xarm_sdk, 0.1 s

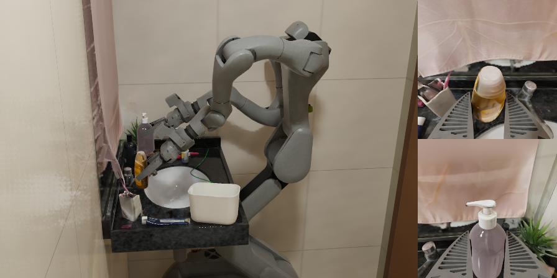R 615 -140 176, 90 -8 -42, -9 -100 0, 72. L 626 163 113, 78 0 -63, 0 -100 0, 69. Camera 534 1786 836, -10 -93 -34, -99 10 0
right.set_servo_cartesian([615.4, -140.4, 176.2, 179.7, -65.1, -4.9])
right.set_gripper_position(511)
left.set_servo_cartesian([626.3, 162.8, 113.0, -179.7, -51.2, -0.1])
left.set_gripper_position(490)

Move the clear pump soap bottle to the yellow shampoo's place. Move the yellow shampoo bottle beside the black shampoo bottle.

right.set_servo_cartesian([613.4, -136.7, 184.0, 179.6, -65.1, -4.1])
right.set_gripper_position(226)
left.set_servo_cartesian([617.1, 169.0, 122.6, -180.1, -51.7, 0.4])
left.set_gripper_position(209)
